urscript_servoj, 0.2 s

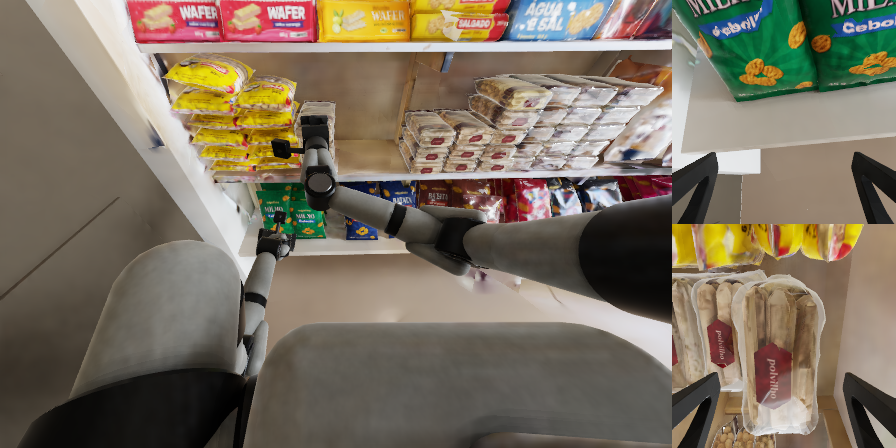R joints -39 -2 -59 -91 -68 62 -19, 648 119 187, 99 11 1, 0 -1 100, 81. L joints 5 16 0 -96 0 40 0, 590 290 -206, 73 15 -66, -2 -97 -24, 89. Torso joints 478. Base. Camera 63 59 415, 70 0 -72, 0 -100 0
servoj([-0.6872, -0.0319, -1.0325, -1.5938, -1.1905, 1.0736, -0.3245]) # right
rq_move(25) # right
servoj([0.0849, 0.2716, -0.0035, -1.6834, -0.0082, 0.7012, 0.0039]) # left
rq_move(2) # left
set_torso([0.478])
set_base([0.000, 0.000, 0.0000])

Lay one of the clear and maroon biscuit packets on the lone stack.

servoj([-0.6923, 0.0006, -1.1179, -1.6755, -1.2104, 1.1542, -0.3665]) # right
rq_move(22) # right
set_base([0.000, 0.000, -0.0005])
